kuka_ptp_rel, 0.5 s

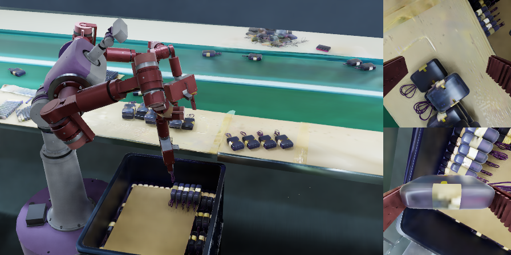R joints 71 73 -43 -109 103 38 75, 360 -183 19, 9 21 -97, 8 -98 -21, 87. L joints -33 79 -18 -100 -71 90 -32, 471 48 122, 19 -27 -94, -79 -61 2, 92. Camera 266 -1612 1173, 11 82 -56, 99 -14 0

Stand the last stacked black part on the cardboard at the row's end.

R: PTP_REL {A1 -11.74, A2 13.95, A3 -3.15, A4 11.80, A5 -0.40, A6 6.83, A7 26.25}
R: GRIP(45.9)
L: PTP_REL {A1 0.75, A2 3.75, A3 2.03, A4 11.83, A5 -5.48, A6 11.31, A7 -26.09}
